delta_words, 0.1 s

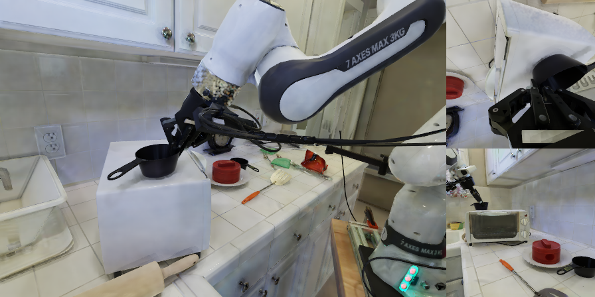R -101 172 497, -46 84 29, -78 -23 -58, 6. Camera 417, 2 30 95, 100 -6 0

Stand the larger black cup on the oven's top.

R left 5 down 3 near 3 tipnear 1 ccw 1 tipleft 1 open 27
